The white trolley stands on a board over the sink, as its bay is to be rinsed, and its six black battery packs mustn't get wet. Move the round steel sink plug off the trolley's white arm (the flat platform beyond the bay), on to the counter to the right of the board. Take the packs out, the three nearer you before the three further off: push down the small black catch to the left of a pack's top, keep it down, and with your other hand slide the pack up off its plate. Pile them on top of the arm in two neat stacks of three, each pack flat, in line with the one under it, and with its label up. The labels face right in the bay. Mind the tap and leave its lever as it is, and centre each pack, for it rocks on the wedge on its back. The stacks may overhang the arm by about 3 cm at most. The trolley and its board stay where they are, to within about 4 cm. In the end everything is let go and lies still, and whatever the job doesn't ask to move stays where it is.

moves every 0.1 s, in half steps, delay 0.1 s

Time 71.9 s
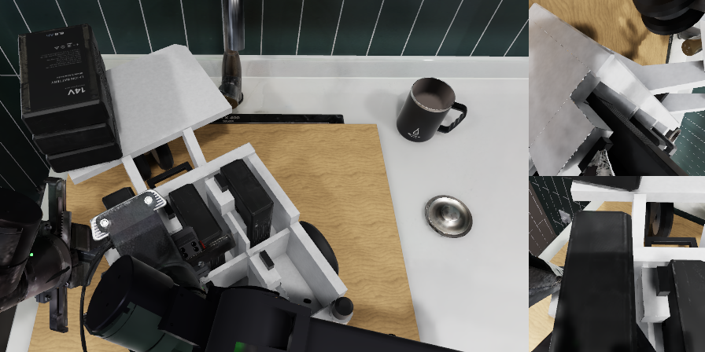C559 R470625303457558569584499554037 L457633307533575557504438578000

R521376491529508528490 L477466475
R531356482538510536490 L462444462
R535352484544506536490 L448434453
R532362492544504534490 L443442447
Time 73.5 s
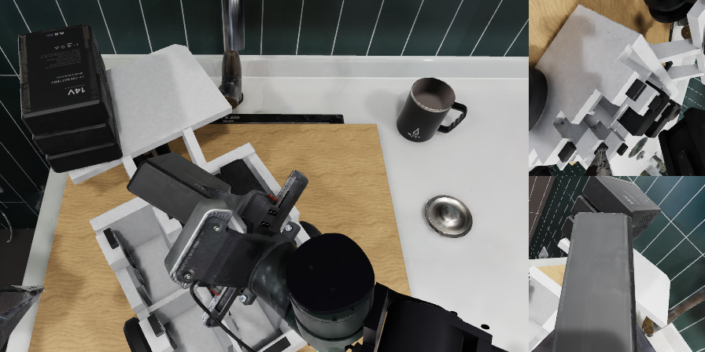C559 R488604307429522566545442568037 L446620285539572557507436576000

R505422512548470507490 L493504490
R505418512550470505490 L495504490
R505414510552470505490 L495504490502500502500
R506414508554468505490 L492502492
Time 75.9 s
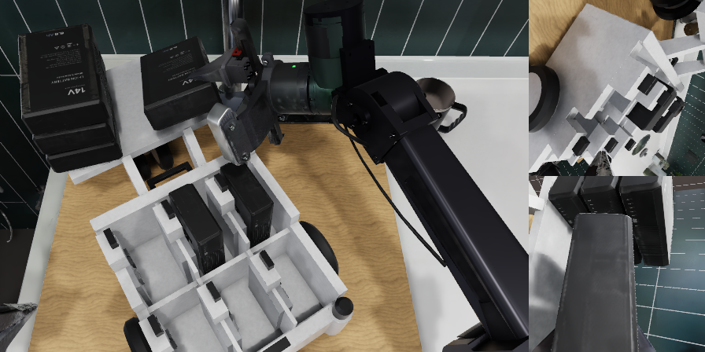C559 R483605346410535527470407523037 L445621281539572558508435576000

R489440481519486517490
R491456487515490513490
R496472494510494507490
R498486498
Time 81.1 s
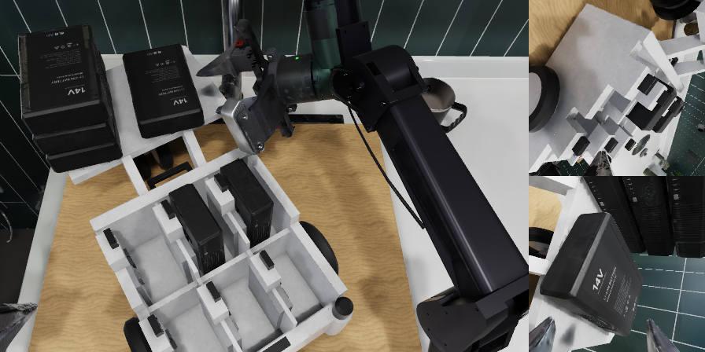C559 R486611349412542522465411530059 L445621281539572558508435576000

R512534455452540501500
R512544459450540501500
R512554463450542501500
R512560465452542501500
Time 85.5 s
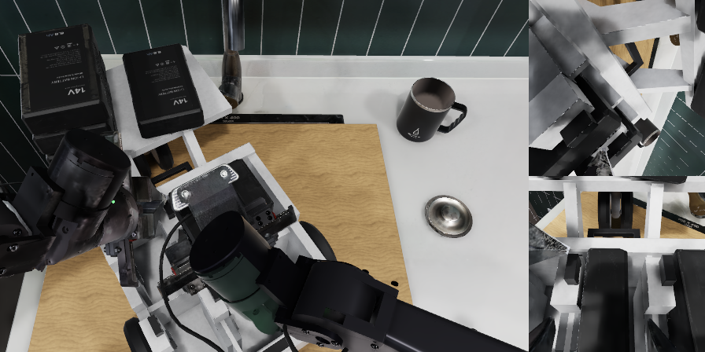C559 R487630312457560567584500554059 L474627318532576557490442581000

R504504500
hold
hold
hold
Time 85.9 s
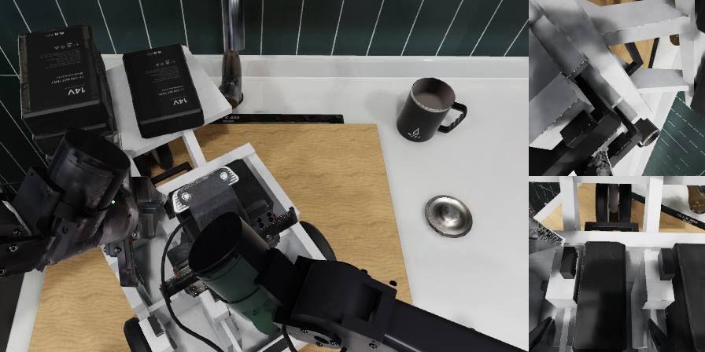C559 R488631312458561567584499554059 L474627318532575557490442581000

R496524504 L502514500
R491548510 L504528500
R491556510 L504534500
R490550507 L504532500
R492526504 L502528498
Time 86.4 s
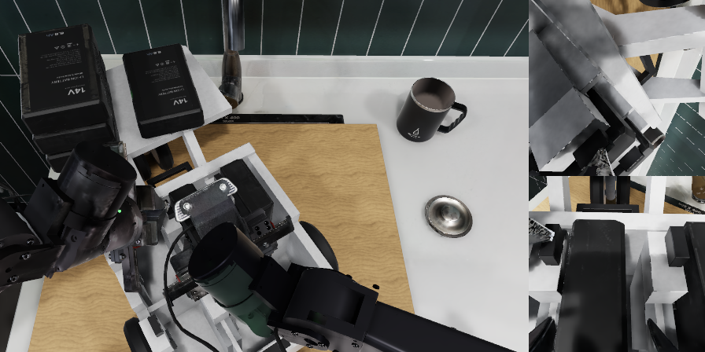C559 R487642313459562567585498553059 L474632318532575558490442581000

R492506502 L502534498
R494496502502498504460 L502528498
R496498500500498502460 L502522498
R496498498500498502460 L502522498494500504500
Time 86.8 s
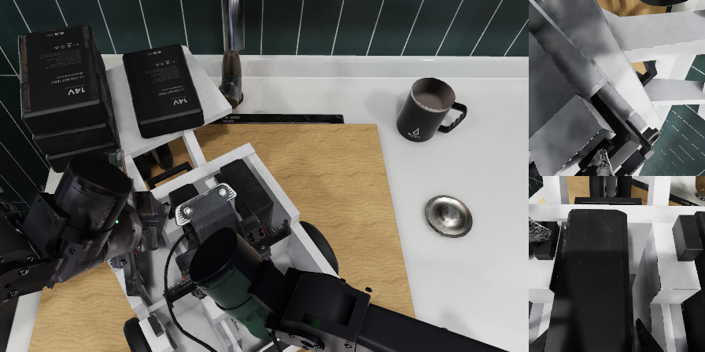C559 R487642313458561567584499554037 L474634318534573560488440579000

R500498500500498500464 L502522498494500504500
R500500500500498500464 L502522498494500506500
R500500500500498500464 L502522498494502506500
R496478506506502506490 L502522496494502506500
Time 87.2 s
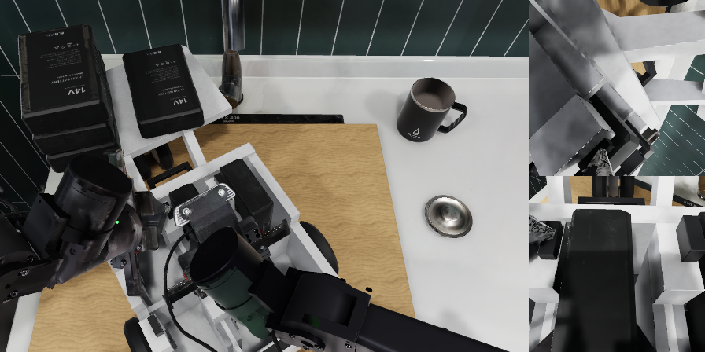C559 R487643313458561567584499554037 L474634318533573560488440579000

R493456512509504513490 L502522496494502504500
R493434514511504515490 L502522496494502504500
R491412516513506517490 L502522496492502506500
R493390516513506517490 L502522496492502506500
R495376518515508517490 L502522496492502504500
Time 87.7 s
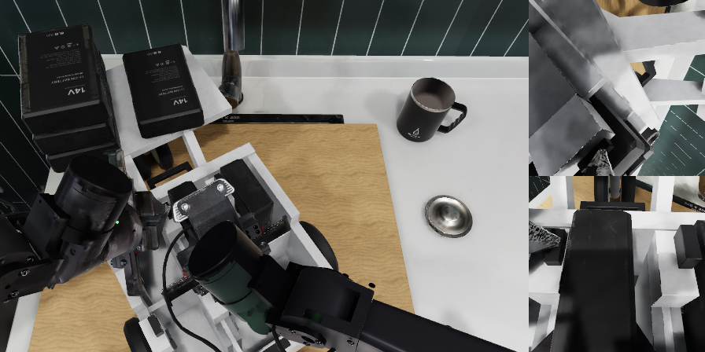C559 R486637313457562566584500555037 L474634318533573560488440579000

R501374514517508519490 L500514494494502504500
R507378510519506519490 L498506492494502504500
R506390506519506519490 L496502492494502506500
R516376493531506528490 L483476479494504508500
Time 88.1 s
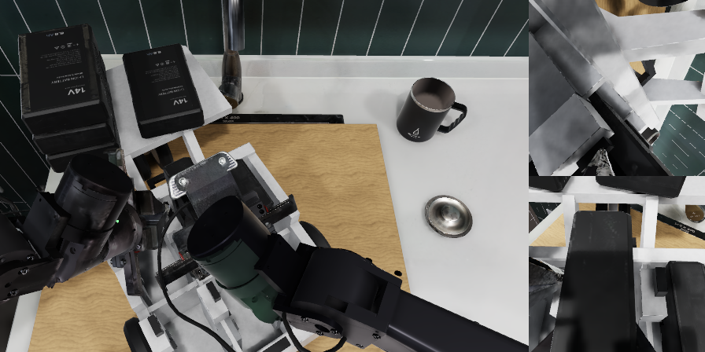C559 R487624313456559568584500554037 L474632318533573560488440579000

R527358481540508534490 L470452468493508510500
R531346480546508539490 L452440455499516514500
R529346486548508539490 L441440447503522518500
R524380497547502527490 L445466445501520516500
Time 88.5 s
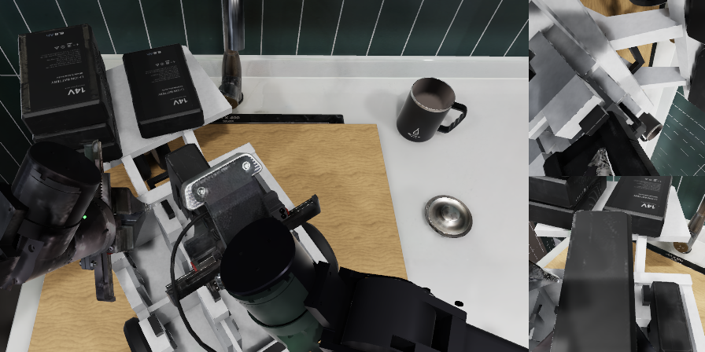C559 R491607308450540577583497556037 L466621311533575558498439579000

R522406503545496516490 L457488448499516510500
R518424509544490506490 L469504452500510506500
R515428511544488502490 L472508456500508502500
R512426509546484504490 L474510463
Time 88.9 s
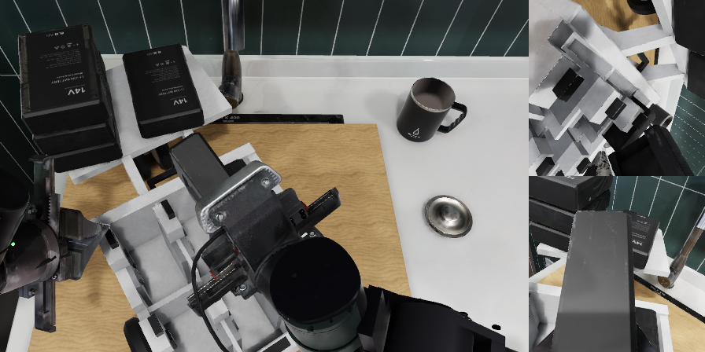C559 R495603308445528579576479561037 L459618302534574557504438578000

R510424507546482504490 L478508465500504502500
R508422506548482505490 L480508467
R508418508548482507490 L480508471500504502500
R505418510548482507490 L479508475
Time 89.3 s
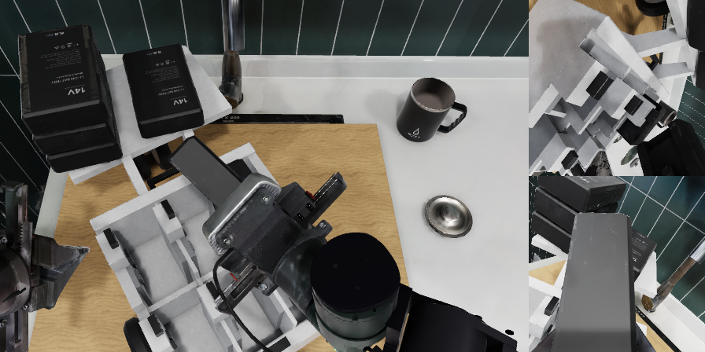C559 R496604310438521575564458564037 L454619296536573557505437577000

R504416508550482505490 L483508475500502502500
R502416508552480505490 L485508475
R502414506554480505490 L485508477500502502500
R502410506554480507490 L485508479
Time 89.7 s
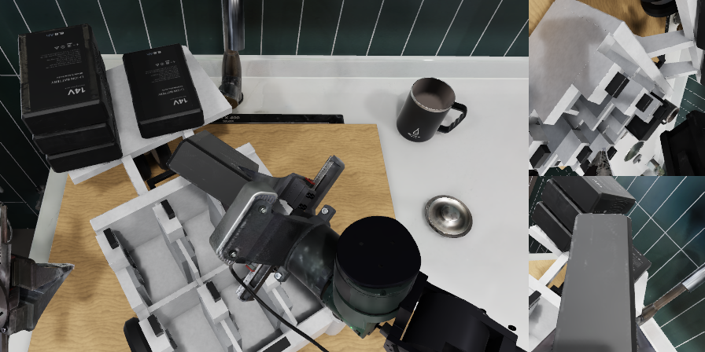C559 R496605313431516570549439562037 L452619291537573558506436577000

R502408504556480507490 L485508481
R504406502556478505490 L485506483500500502500
R504406500558478505490 L487508485
R502406500558478503490 L489506485500502502500
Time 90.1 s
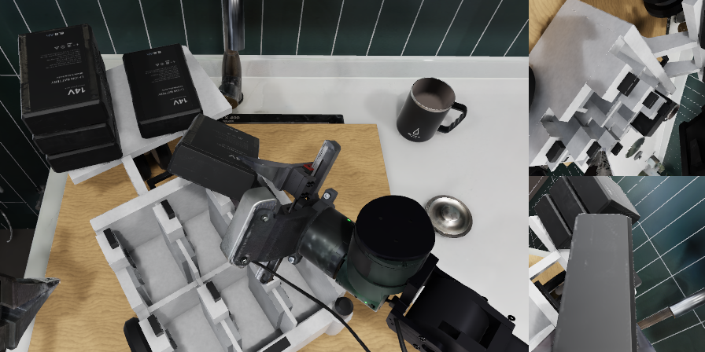C559 R497604317423511563534423554037 L449619287539571558506435576000

R500408500560478503490 L489506485
R498410502560476501490 L491506487
R496408504562476501490 L491508487
R483410517560476499490 L491506489
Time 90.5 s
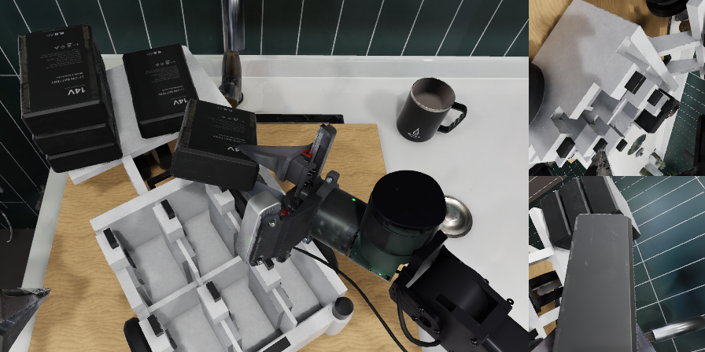C559 R496604320416509554518411543037 L447620285540571558507435575000

R470408530560476497490 L489506489500500502500
R462410540556478499490 L492506492
R458414542550480499490 L494506494
R456418544546480498490 L494506496
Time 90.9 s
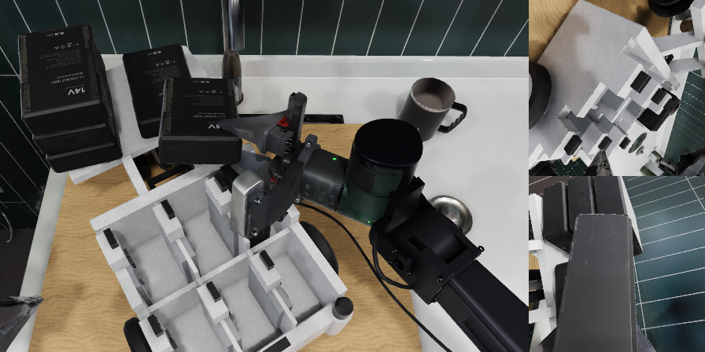C559 R489604331411511544503405530037 L446620283540571558507434575000

R458422542544480498490 L492504494
R458428542542480496490 L494504494
R462430534540482498490 L494504496
R479430509534486506490 L494504496
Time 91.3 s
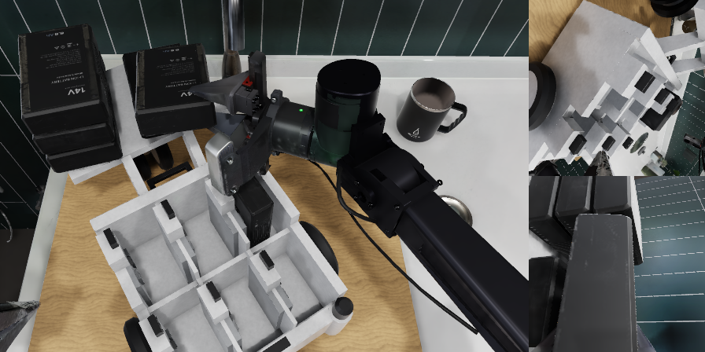C559 R481604342409517537490403520037 L445620282540571558507434575000

R493426488529490512490 L494504498
R497420480527490515490 L496502500
R497416480527492515490
R497416482527492517490
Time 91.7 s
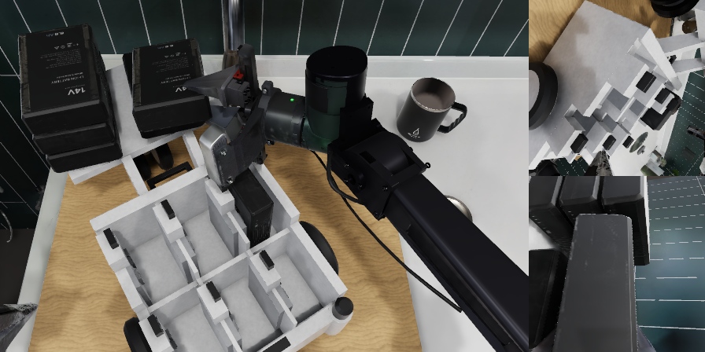C559 R481606343409518536488403519037 L445620281540571558507434575000

R497418482527492517490
R497426484525494515490
R499444488519496511490
R500466496512498507490
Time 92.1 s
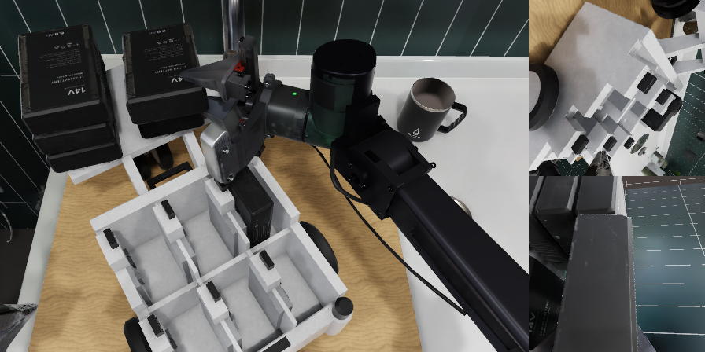C559 R480597341407509534494401510037 L445621281540571558507435575000

R500488502
R492518530
R485534551
R481542561496504498490
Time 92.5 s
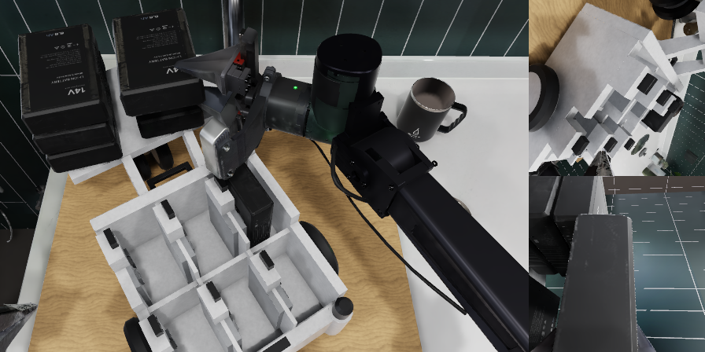C559 R479597344406507533495400507037 L445621281539571558507435575000

R488534545496504498490
R490526530
R489518519
R487518515
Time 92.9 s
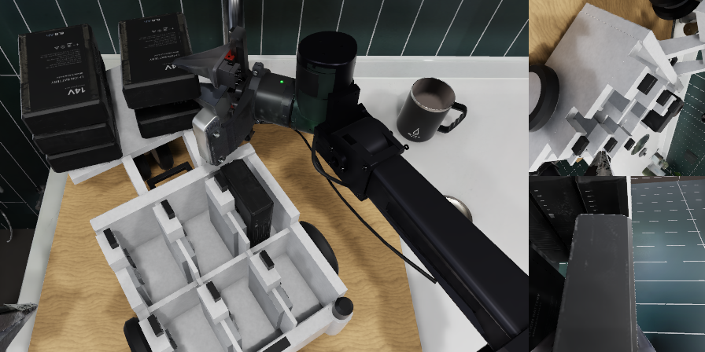C559 R477603351407508535494401509037 L445621281539571558507435575000

R489524513
R489528513
R491526512
R491522510
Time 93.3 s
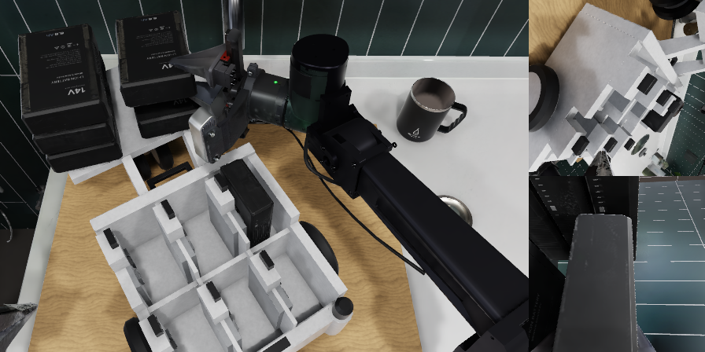C559 R475606353407508535495400508037 L445621281539571558507435575000

R492520508
R492520508
R494518508
R496516506
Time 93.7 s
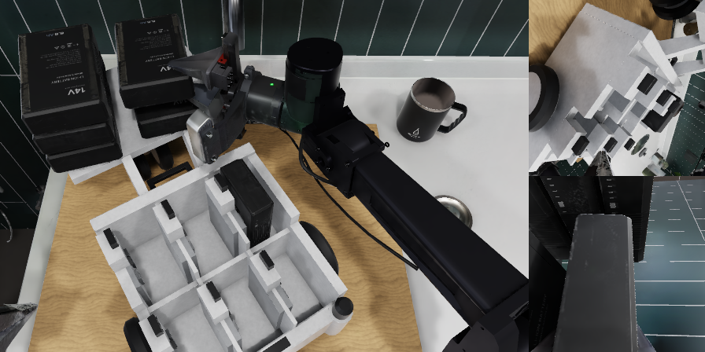C559 R474608354407508535495400508037 L445621281539571558507435575000

R498510504
R498508502
R498508502
R498508502
R498508502
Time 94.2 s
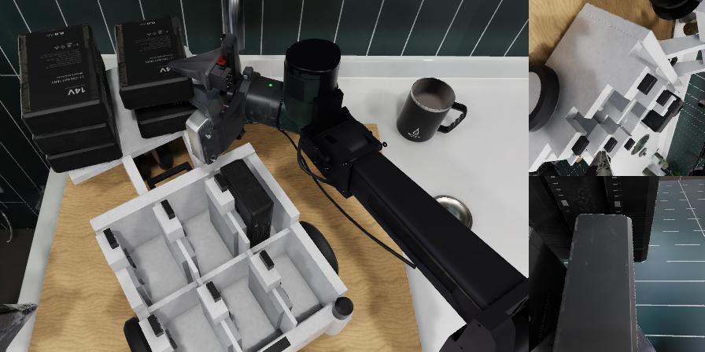C559 R474609355407508535495400508037 L445621281539571558507435575000

R498508502
R498506502
hold
hold
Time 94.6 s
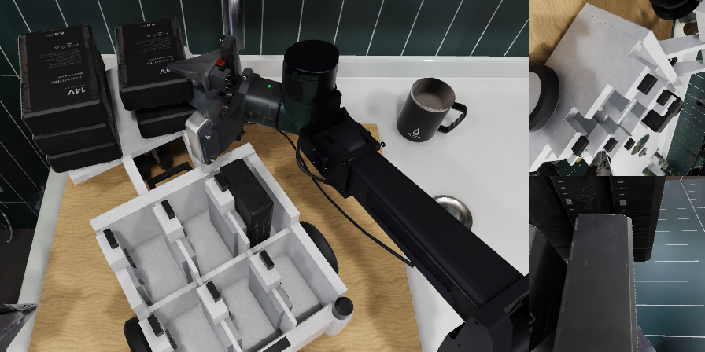C559 R474610355407508535494401509037 L445621281539571558507435575000

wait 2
R502506500498496500490
R504512502498492500490
R504516502498494500490
R504518502
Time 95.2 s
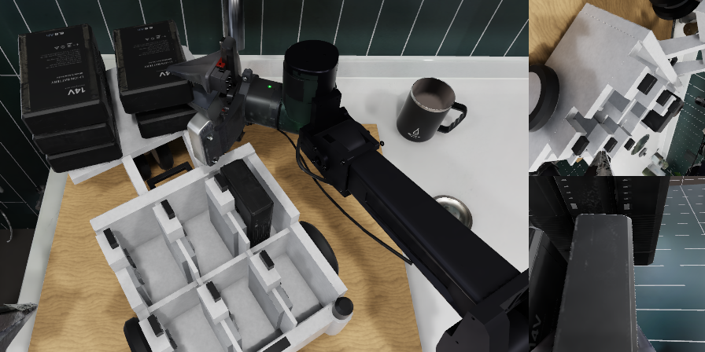C559 R474611355405508531494401509037 L445621281539571558507435575000

R500526504491500487522
R498534506483498475522
R498552504474498465518
R498582502462500458500
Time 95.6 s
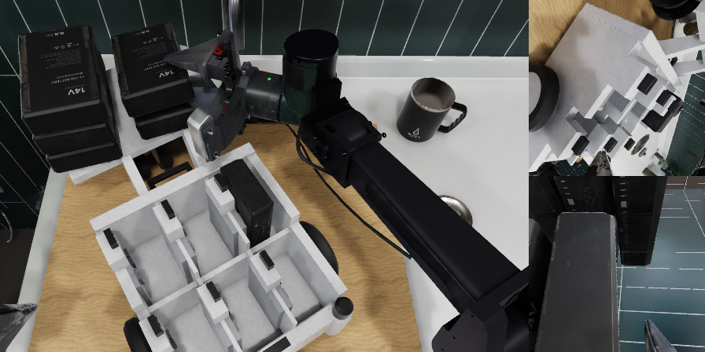C559 R473609356406515530487401508059 L445621281539571558507435575000

R510584495466502466500
R525580487471502476500
R533576482473502483500
R535570478473502487500
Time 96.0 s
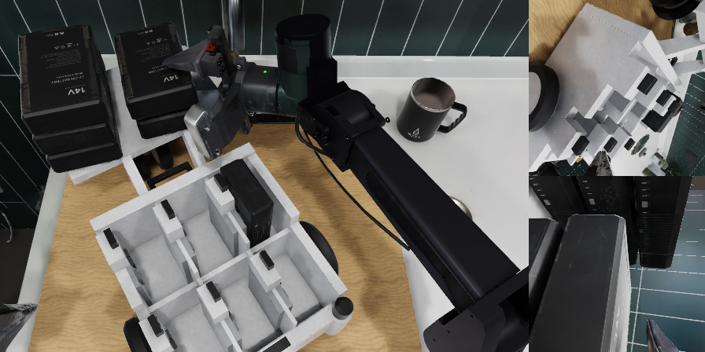C559 R475612355408524530479403512059 L445621281539571558507435575000

R537564478473502487500
R537562478473500487500
R547554477471502486500
R556548471469502484500
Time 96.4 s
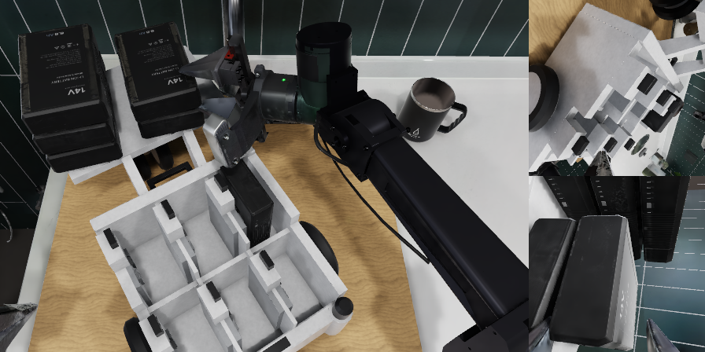C559 R482611352408524530479403513059 L445621281539571558507435575000

R548548465458512492500
R534556460448522497500
R526558461440528501500
R526556465440532503500
